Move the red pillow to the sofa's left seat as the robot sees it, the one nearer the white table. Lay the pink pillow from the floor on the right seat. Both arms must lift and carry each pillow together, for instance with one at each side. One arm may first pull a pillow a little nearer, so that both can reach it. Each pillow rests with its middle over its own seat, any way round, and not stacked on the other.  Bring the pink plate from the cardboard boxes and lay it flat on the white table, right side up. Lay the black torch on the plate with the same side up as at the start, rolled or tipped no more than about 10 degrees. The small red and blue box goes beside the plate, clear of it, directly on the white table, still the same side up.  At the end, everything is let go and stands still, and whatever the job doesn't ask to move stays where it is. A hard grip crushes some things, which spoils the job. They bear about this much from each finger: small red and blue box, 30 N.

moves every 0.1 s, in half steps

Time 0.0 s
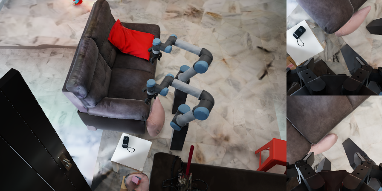C556 R534999726502600499575500566085 L520999603504600500575497566085

L492512472500498500492
L485524443499498497492
L477538408499496497492
L475544395497496497500
L475550384499494497500
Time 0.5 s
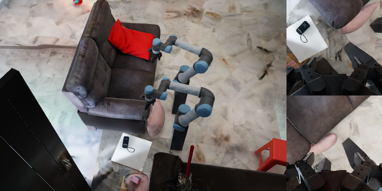C556 R534999726502600499575500566085 L516999587505600499573497568076

L475552384497494495500
L475552384497494495500
L475552384497494495500
L475550384
L475550384499494497500
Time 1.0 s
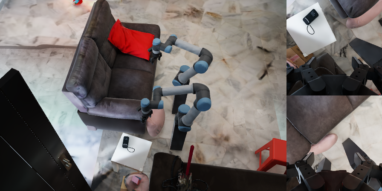C556 R534999726502600499575500566085 L509999561507600499570496571076

L473548384497494497500
L473548384497494497500
L473548384499496497500
L475550384499496497500
L475550384499494496500
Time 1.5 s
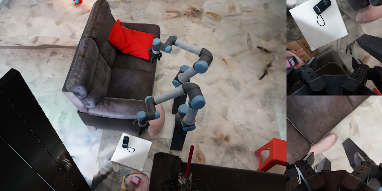C556 R534999726502600499575500566085 L503999534509600497567496574076

L475548384497494495500
L474548386499494496500
L472548386497496497500
L475550384499494497500
L475550384497494497500
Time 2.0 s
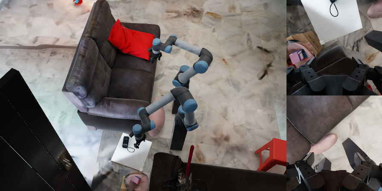C556 R534999726502600499575500566085 L496999508512599496564495577076

L477552385499494496500
L474554386499496496500
L475558389499496497500
L477562391499496497500
L479568396
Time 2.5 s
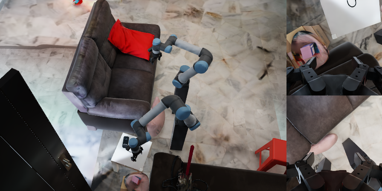C556 R534999726502600499575500566085 L489999482514599496561495579076

L481572399499496497500
L483572410
L485570417
L486572426501498498500
L488576427
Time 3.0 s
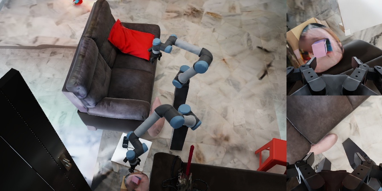C556 R534999726502600499575500566085 L485999463515599495559495580076

L489580431
L489582431
L492576441
L493568449
L499542472
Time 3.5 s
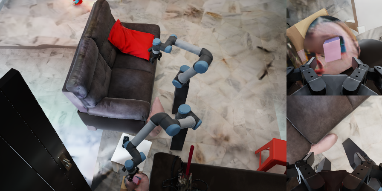C556 R534999726502600499575500566085 L482999449515599495559495581076

L502520488
L504504499
L504504499
L504504499
L504502499
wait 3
L501524503500496500500
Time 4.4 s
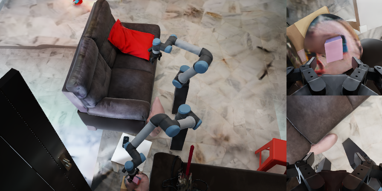C556 R534999726502600499575500566085 L482999448515599496559495581076

L503546503500492500500
L503564503500490500500
L503566503500490500500
L501564503500494500500
L501560503
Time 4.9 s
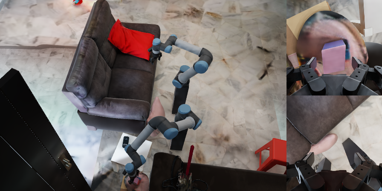C556 R534999726502600499575500566085 L483999449515599496554495584076

L500554500
L500550500
L498530499
L498510499
hold
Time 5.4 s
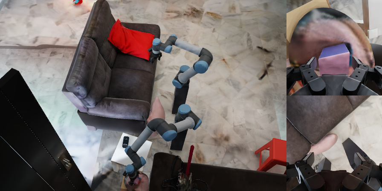C556 R534999726502600499575500566085 L483999449516599496554495584076

hold
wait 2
L498498499500498500468
L498498499500498500468
L498500499500500500470
L499500502500500500485
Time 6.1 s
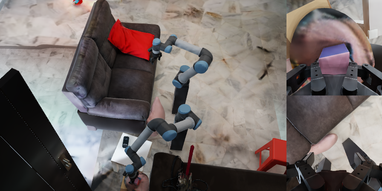C556 R534999726502600499575500566085 L483999449516599496553495584045

L499500502
hold
hold
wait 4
L499478502
L499454502
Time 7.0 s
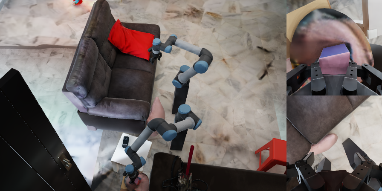C556 R534999726502600499575500566085 L483999449516599497553494585044

L503432518500506500500
L504426533499512502500
L508444572499524502500
L510464598497532503500
L513488620497538503500
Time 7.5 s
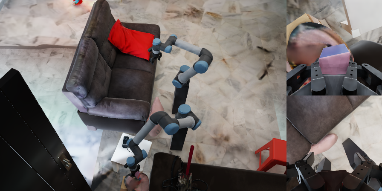C556 R534999726502600499575500566085 L485999463514599494566495575044

L515496623496538505500
L516502625499540504500
L514502625499540504500
L513514620497538503500
L513528614496536505500
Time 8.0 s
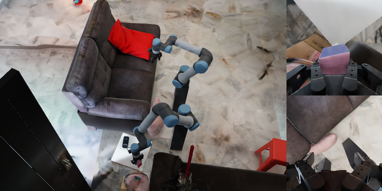C556 R534999726502600499575500566085 L490999492509599489586498552044

L510552585497528503500
L505568561499520504500
L501586530499510502500
L501592515
L499594502
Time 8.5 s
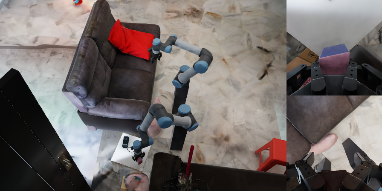C556 R534999726502600499575500566085 L491999503507599487591499541044

L498594499
L496574499
L498558499
L498538499
L498532499
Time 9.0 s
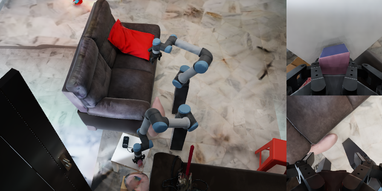C556 R534999726502600499575500566085 L491999503507599488591499541044

L496516499
L496506499
L496500499
hold
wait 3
L500498500500500500537
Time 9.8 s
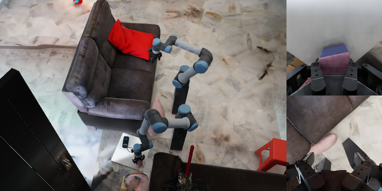C556 R534999726502600499575500566085 L491999503506599487591499541044

L500498500500500500537
L500476500500500500536
L500452500500500500523
L500426500500500500511
L500418500
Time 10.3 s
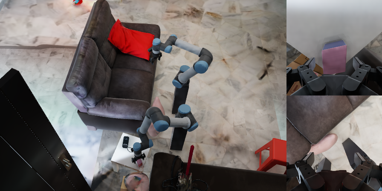C556 R534999726502600499575500566085 L491999503506599487591499541081

L494416511502504501500
L489420522502506501500
L471448551506514500500
L457474572510518501500
L449500591514524502500
